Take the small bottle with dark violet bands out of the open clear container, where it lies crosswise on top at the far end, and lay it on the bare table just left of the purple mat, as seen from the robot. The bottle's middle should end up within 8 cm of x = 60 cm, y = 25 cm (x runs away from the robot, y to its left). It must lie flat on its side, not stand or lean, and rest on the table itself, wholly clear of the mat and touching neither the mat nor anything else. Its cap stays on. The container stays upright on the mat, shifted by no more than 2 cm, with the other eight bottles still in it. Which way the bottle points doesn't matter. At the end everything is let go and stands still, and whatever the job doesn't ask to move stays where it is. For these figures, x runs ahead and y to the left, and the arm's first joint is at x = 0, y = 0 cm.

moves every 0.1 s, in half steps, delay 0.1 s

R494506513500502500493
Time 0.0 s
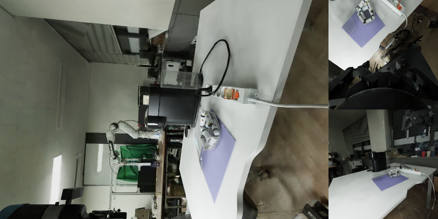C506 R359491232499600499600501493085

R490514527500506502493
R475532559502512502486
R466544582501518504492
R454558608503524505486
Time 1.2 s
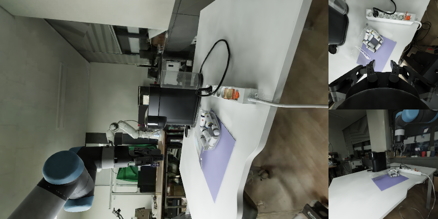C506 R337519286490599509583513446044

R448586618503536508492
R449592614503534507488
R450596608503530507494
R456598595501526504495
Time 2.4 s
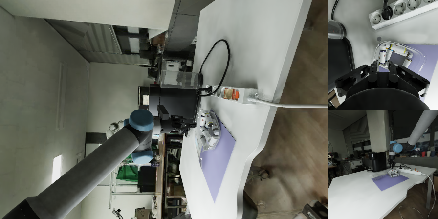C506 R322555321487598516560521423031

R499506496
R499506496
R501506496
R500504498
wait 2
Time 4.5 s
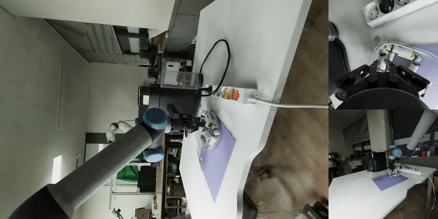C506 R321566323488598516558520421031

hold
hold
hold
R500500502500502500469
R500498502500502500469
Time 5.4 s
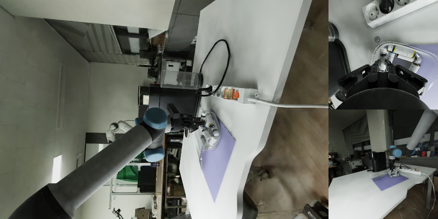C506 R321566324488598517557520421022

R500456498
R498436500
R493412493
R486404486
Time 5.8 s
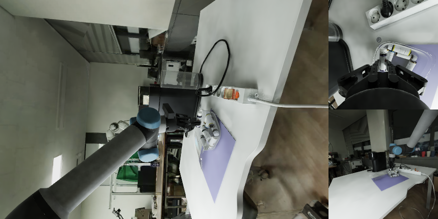C506 R321558323488598516557520420022

R481422477
R481450477
R488476484
R495486493
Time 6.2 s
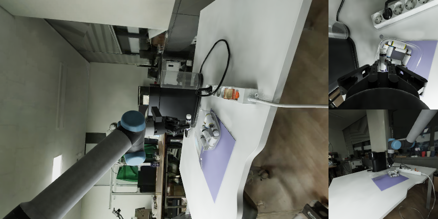C506 R318548319488598516557520421022

R498492498
R498494498
R498494498
R500494500
R500494500
hold
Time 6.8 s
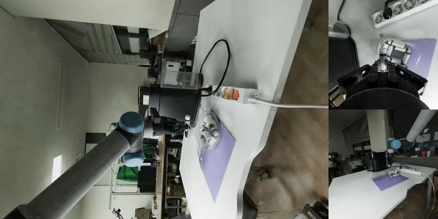C506 R318547319488598516557520421022

hold
hold
hold
R492500489
R483498477498500500490
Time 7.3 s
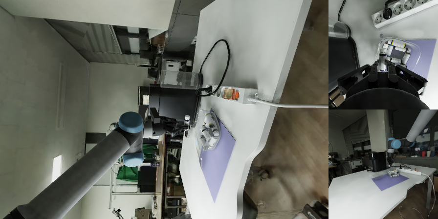C506 R318547319488598517557521421022

R463498448494500499490
R448498428492500499490
R430500401490498499490
R421502389490498499490
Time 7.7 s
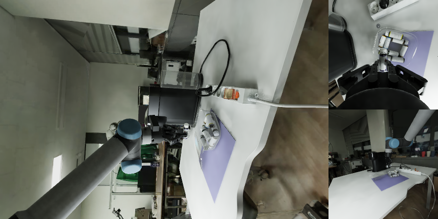C506 R309547307488599513557517420022

R415504380488498498490
R415508380488500498490
R415512380488500498490
R417516381486500498490
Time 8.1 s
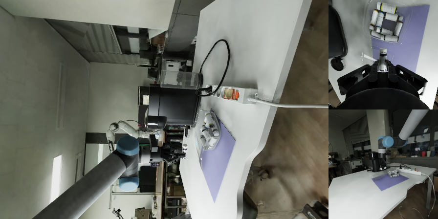C506 R294548286490599505558510419022

R417522381486500498490
R416526383486500498490
R419538389490500499490
R425546394490498497490
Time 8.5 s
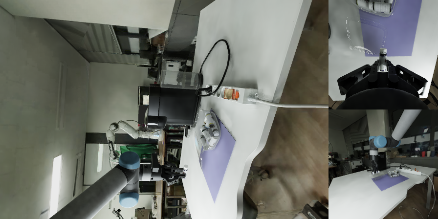C506 R279551265491600498558504419022

R435556408492498497490
R443562419492500499490
R458568441
R468572455
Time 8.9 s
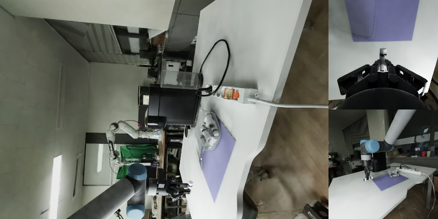C506 R268561250491599494558500419022

R484566473
R490560482
R499544492
R499536494
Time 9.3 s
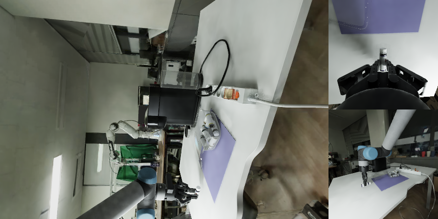C506 R266570247491599494558500419022

R501522496
R500516498
R502510498
R502508498
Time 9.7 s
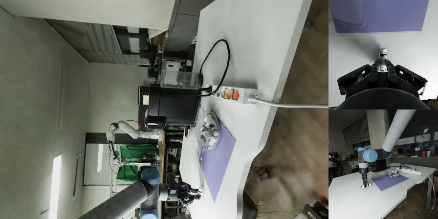C506 R266572246491599494558500419022

R500506498
hold
R500502500500500500528
R500498500500500500528
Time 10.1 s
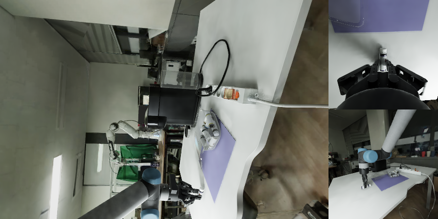C506 R266573246492599493558500419022

R500488500500500500528
R500480500500500500520
R500452502500500500507
R498432502
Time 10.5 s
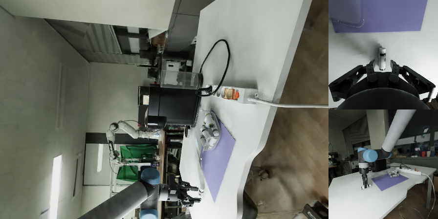C506 R266570246492599493558499419050

R498404502
R497394504
R497408504
R498432502
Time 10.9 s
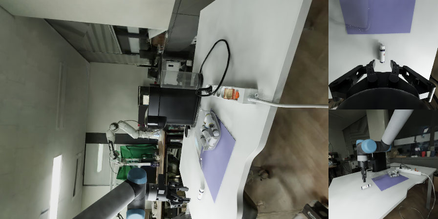C506 R266554246492599493558499419050

R500466502
R500480502
R498492502
R498492502
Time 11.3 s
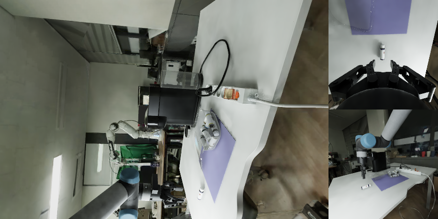C506 R266551246492599493558499419050

R498492502
R500494502
R500496500
hold
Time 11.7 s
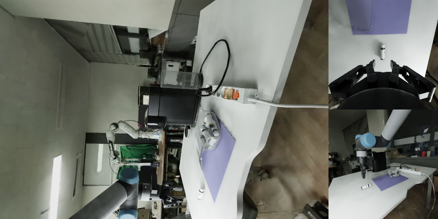C506 R266550246492599493558499419050

hold
hold
hold
hold
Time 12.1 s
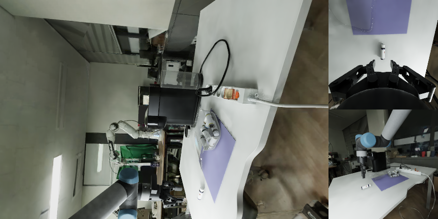C506 R266550246492599493558499419050

hold
hold
hold
hold
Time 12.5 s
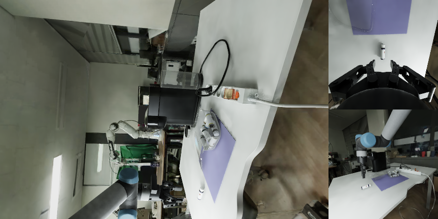C506 R266550246492599493558499419050

hold
hold
hold
hold
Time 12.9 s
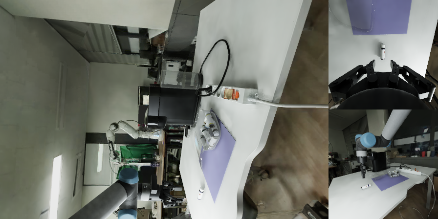C506 R266550246492599493558499419050

done
